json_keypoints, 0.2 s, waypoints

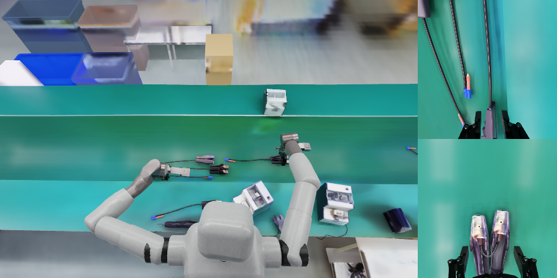R 581 -382 35, 9 -9 -99, -99 -5 -9, 69. L 443 309 92, 28 1 -96, -96 7 -28, 30. Camera -103 25 1312, 54 4 -84, 2 -100 -3
{"right": {"points": [569.9, -371.4, 153.7, 625.3, -379.6, 38.7, 537.1, -384.1, 30.7]}, "left": {"points": [409.6, 307.8, 207.4, 419.0, 310.9, 85.2, 466.6, 307.2, 98.9]}}

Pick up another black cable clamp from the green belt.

{"right": {"points": [570.1, -369.5, 154.3, 626.0, -376.8, 39.2, 536.6, -381.6, 31.2]}, "left": {"points": [409.6, 307.1, 207.4, 419.2, 310.6, 85.2, 466.9, 306.8, 99.0]}}
